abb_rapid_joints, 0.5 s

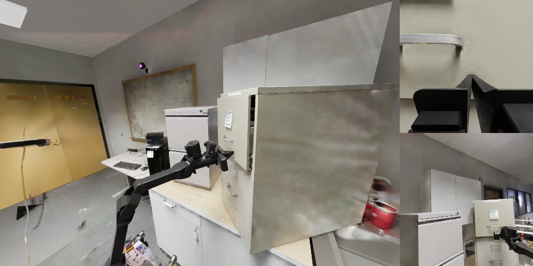R joints -25 108 110 8 20 -4, 491 -296 480, 69 -71 16, -72 -70 1, 0. Camera -92 -500 731, 81 53 -23, 54 -84 -5
MoveAbsJ [-25.2,108.0,110.2,7.5,20.2,-3.8], vmax, fine, tool0;
g_MoveTo 0.0;

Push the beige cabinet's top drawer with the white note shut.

MoveAbsJ [-26.6,115.0,118.6,7.2,18.7,-4.0], vmax, fine, tool0;
